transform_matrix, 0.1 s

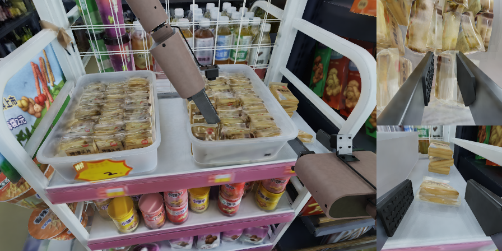R 693 -231 29, 71 67 -21, 68 -73 0, 62. L 579 -52 71, 20 -48 -85, -72 -66 21, 24. Camera 275 -234 345, 59 48 -65, 63 -78 0
right matrix: 0.154 0.682 0.715 0.693 0.145 -0.731 0.667 -0.231 0.977 0.001 -0.212 0.029; gripper: 0.062
left matrix: 0.665 -0.718 0.205 0.579 -0.569 -0.664 -0.485 -0.052 0.484 0.206 -0.850 0.071; gripper: 0.024

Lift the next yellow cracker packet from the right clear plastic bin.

right matrix: 0.156 0.680 0.716 0.683 0.148 -0.733 0.664 -0.245 0.977 0.002 -0.215 0.040; gripper: 0.063
left matrix: 0.665 -0.718 0.204 0.578 -0.571 -0.666 -0.480 -0.053 0.481 0.203 -0.853 0.063; gripper: 0.023
